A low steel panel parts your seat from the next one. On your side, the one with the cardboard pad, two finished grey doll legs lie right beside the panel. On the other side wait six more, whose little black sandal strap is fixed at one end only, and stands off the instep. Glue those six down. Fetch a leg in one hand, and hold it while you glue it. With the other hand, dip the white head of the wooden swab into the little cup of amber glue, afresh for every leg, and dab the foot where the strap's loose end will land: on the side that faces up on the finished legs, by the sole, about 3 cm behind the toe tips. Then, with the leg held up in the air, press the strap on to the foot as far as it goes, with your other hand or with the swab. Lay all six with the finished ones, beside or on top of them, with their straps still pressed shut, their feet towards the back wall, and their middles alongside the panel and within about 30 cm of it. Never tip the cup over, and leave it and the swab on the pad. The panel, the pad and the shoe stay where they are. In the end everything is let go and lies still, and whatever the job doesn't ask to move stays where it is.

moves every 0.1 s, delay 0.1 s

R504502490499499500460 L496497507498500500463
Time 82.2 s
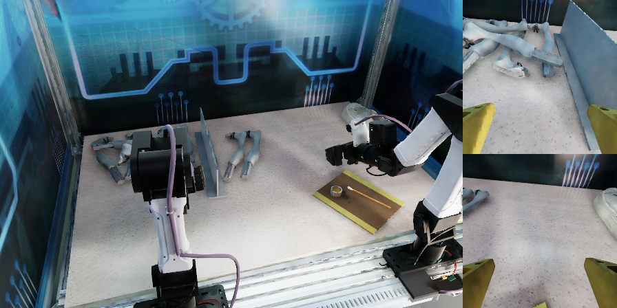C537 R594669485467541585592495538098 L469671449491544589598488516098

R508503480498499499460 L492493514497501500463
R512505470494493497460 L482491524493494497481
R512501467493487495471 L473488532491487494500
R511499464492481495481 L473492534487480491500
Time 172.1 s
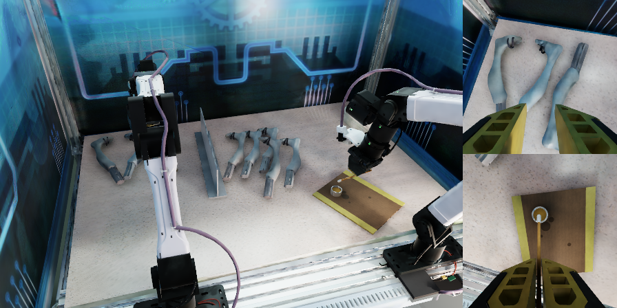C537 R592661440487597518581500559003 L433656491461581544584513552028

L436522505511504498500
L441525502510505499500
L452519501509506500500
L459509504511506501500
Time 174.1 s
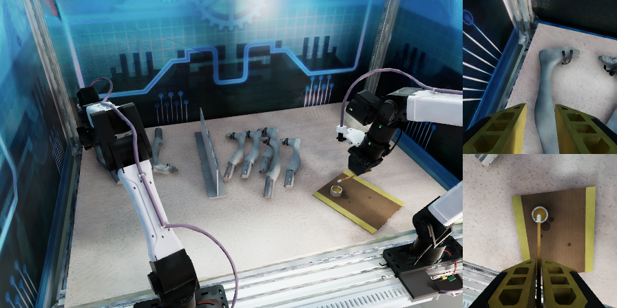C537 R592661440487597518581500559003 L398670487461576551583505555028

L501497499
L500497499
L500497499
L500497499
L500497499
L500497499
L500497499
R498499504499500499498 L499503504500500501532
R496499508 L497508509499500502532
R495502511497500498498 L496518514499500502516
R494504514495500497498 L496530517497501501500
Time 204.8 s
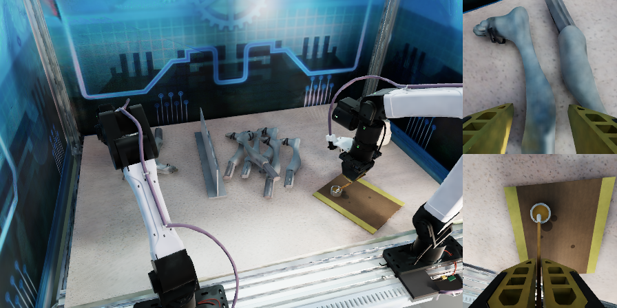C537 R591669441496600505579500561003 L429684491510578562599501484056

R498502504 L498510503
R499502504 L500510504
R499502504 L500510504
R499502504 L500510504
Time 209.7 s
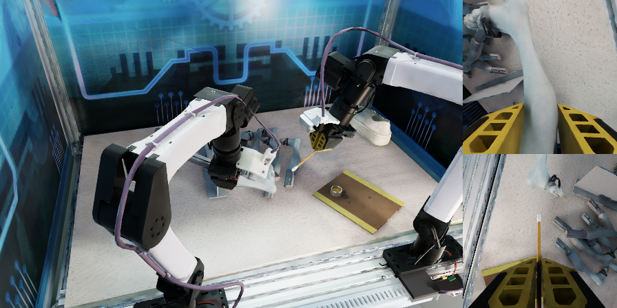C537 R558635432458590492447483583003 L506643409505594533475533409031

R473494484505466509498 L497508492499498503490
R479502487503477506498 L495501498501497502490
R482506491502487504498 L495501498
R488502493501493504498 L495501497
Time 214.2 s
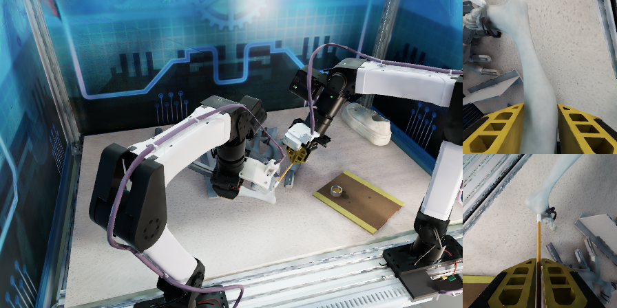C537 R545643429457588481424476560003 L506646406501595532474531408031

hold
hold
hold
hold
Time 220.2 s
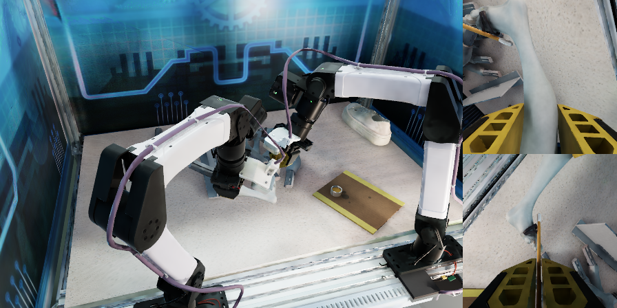C537 R535646428459589480424479562003 L506646407502595532474532409031

R510496503503499503498
R511497503503499503498
R513497502502498502498
R514497501
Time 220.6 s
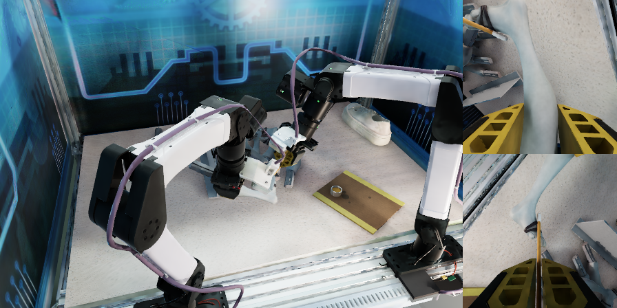C537 R537645428456588481425477562003 L506646406502595532474531409031

R516497500
R519496499501498498498
R521494498501498497498
R524493498501498496498
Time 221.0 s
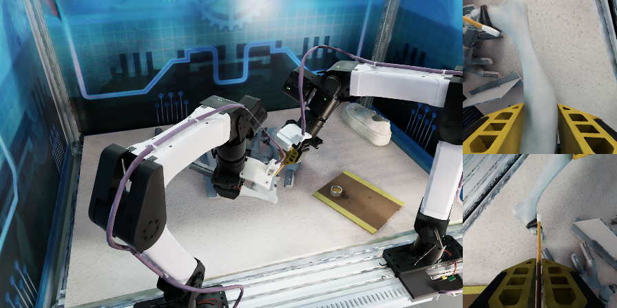C537 R540643428454587482426474562003 L507646406503595532473531409031

R523490499501498496498
R521486501501498498498
R514488503
R507489504503498501498
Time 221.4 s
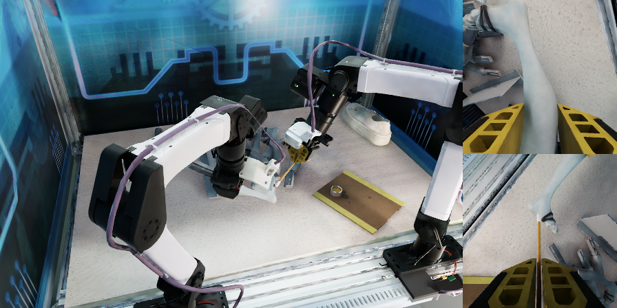C537 R546641427458588480425478562003 L506646407501594533473532409031

R502490504503498502498
R500490504503498502498
R499490504504498503498
R499490505504499503498
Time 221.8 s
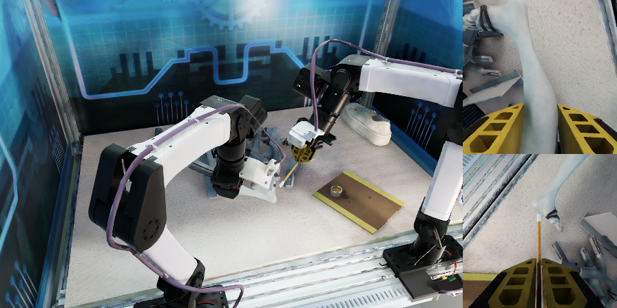C537 R548641427459589479424479562003 L506646407501594533473532409031

R499491505503499503498
R499493505503499502498
R499496503
hold
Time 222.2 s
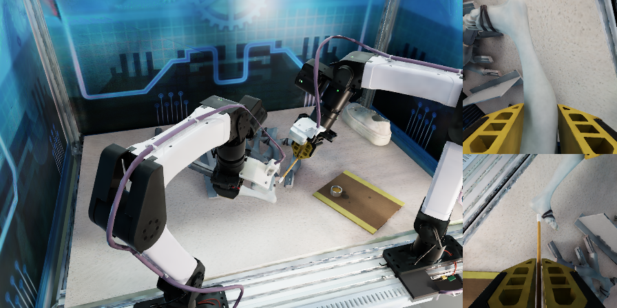C537 R547638428457588481424476560003 L506646407501594533473532409031

hold
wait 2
R508493501500501500498 L500505508500497498490
R516484501 L499510516500495496490
R523486505499512498498 L500513522501487492490
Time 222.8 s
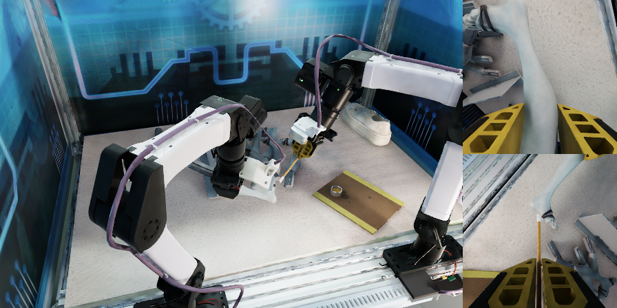C537 R548637428457588481424476560003 L506646407501595532474531409031

R526492507498521496498 L505512528503481489490
R527500508496531495498 L512509533506474484490
R528509510493538494498 L515508538507469481490
R530516513491544493498 L516508542508464478490
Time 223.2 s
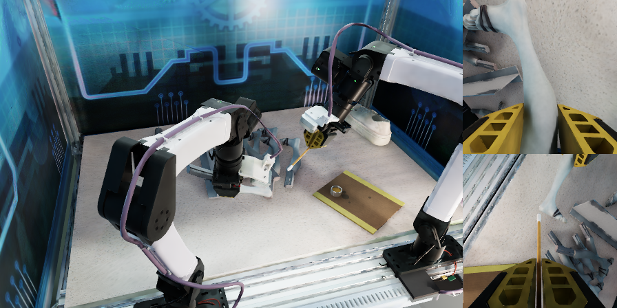C537 R555632429454588489436475573003 L505650413500595532494532406031

R531517516491547494498 L516508546509461476490
R532519519492549494498 L519506551510460474490
R533520520493549494498 L521503556511459472490
R534523521494550494498 L524500562512460470490
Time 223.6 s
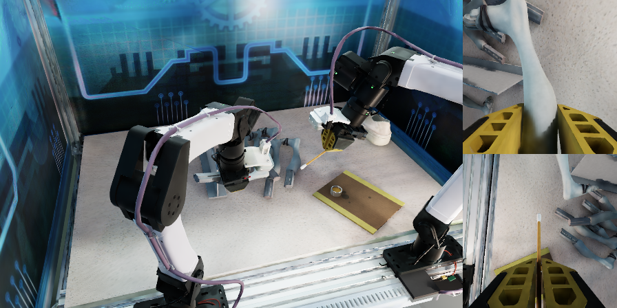C537 R566635431457590499470487594003 L509655423503593538534535412031

R535526521495550494498 L526495567514461468490
R534528520495550495498 L527493571515462466490
R533528520496550496498 L527489574516462465490
R530530520497550497498 L526488573516463464490
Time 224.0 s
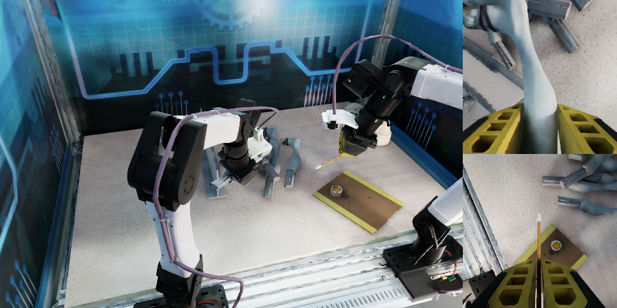C537 R578641435466593510514495599003 L514661437507589544571527435031

R528532520498550498498 L524488571516463463490
R525532519498548499498 L521491566514464463490
R523532519499546499498 L518493564513464463490
R519530517500541499498 L514496558512465463490
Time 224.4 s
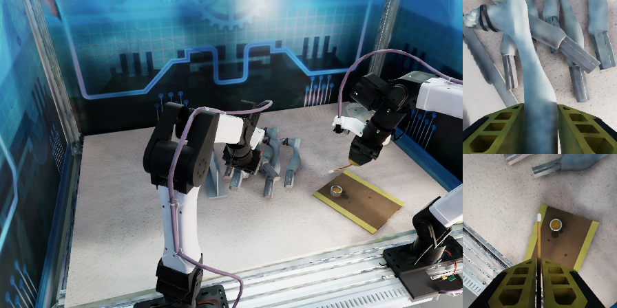C537 R587650437475595517555500584003 L518666452511584553594508467031

R516529514500537499498 L512498554511465464490
R510527511497525497498 L509498550511468465490
R506525508494516495498 L508501545510471467490
R503520508496509495498 L504509537509478474490
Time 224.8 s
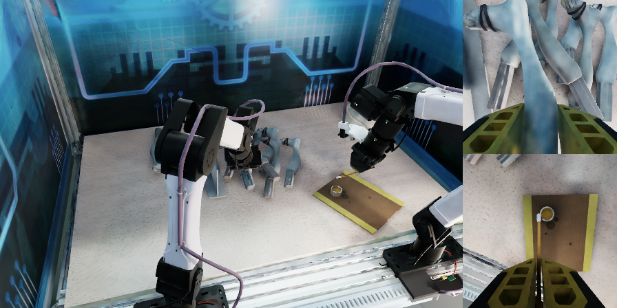C537 R591657438482597518576502565003 L520672463514579560598482501031

R502517507497506495498 L500516530508484480490
R502511507500505497498 L500515521508491488490
R502510507501504497498 L500510517509495493490
R502510507501504497498 L502499515509497495490
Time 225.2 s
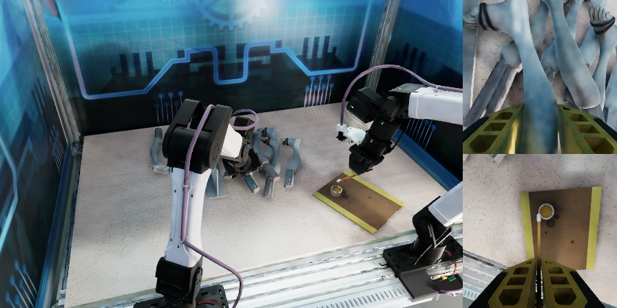C537 R591659438485598515578503562003 L519679468515576563593468516031

R502510507501504497498 L501498513507498496490
R502509506501503497498 L501498511506499497490
R502507503501502498498 L500498510505499497490
R502505501 L500498509505499498490
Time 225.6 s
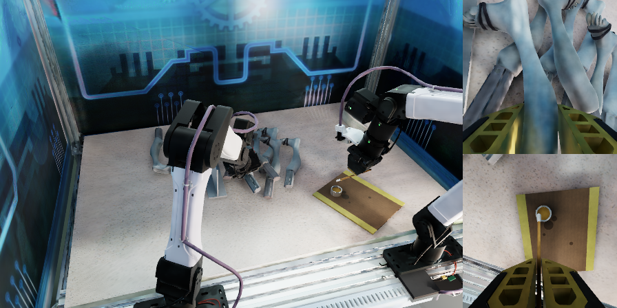C537 R591660439487598516580501560003 L520679469516574565592465516031

R501502500 L500498509505499498490
L499498508504499498490
L499497507504499499490
L499497505
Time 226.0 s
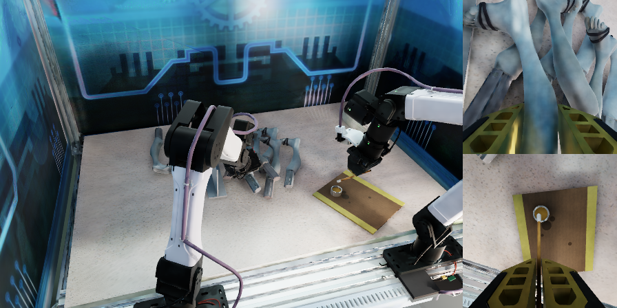C537 R592661440488598517580500559003 L520680470517572567592464516031

L500497503
L501497502
L501497502
L501498501
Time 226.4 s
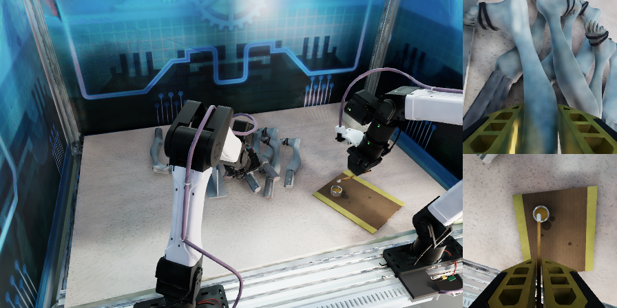C537 R592661440488598517580500559003 L520679471517571568592463516031

L501498501
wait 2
L500499500500500500514
L500499500500501500512
L500499500500500500510
